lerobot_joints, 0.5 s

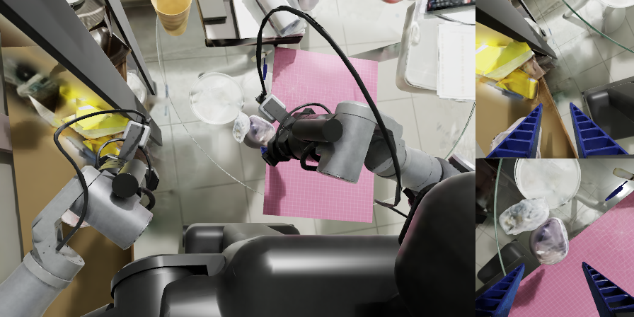R joints -37 -22 52 -121 -30 99 -63, 270 2 98, 22 24 -95, 74 -67 0, 84. L joints 30 61 -3 -146 32 72 67, 193 322 94, 32 0 -95, -29 -95 -9, 40. Camera 139 194 880, 9 -13 -99, 1 -99 13
{"right_j1.pos": -37.4, "right_j2.pos": -22.3, "right_j3.pos": 51.9, "right_j4.pos": -120.8, "right_j5.pos": -29.6, "right_j6.pos": 99.4, "right_j7.pos": -63.3, "right_grip.pos": 81, "left_j1.pos": 29.7, "left_j2.pos": 60.6, "left_j3.pos": -2.8, "left_j4.pos": -145.5, "left_j5.pos": 32.2, "left_j6.pos": 72.2, "left_j7.pos": 67.0, "left_grip.pos": 39}

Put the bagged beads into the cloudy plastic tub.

{"right_j1.pos": -33.1, "right_j2.pos": -47.7, "right_j3.pos": 35.9, "right_j4.pos": -129.2, "right_j5.pos": -49.3, "right_j6.pos": 90.8, "right_j7.pos": -73.8, "right_grip.pos": 82, "left_j1.pos": -8.9, "left_j2.pos": 53.7, "left_j3.pos": -26.3, "left_j4.pos": -139.8, "left_j5.pos": 40.4, "left_j6.pos": 87.5, "left_j7.pos": 79.0, "left_grip.pos": 70}
